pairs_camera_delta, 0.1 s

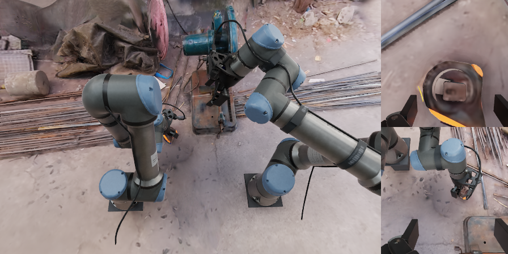R 64 -120 815, -50 40 76, -2 -89 46, 87. L -130 35 1276, 13 24 96, 87 44 -23, 88. Camera 1200, 1 -46 -89

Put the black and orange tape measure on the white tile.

R: position x=+0 y=+0 z=+0 grip=+1 | L: position x=+1 y=+3 z=+14 rotation rx=+0.0 ry=+0.0 rz=-0.1
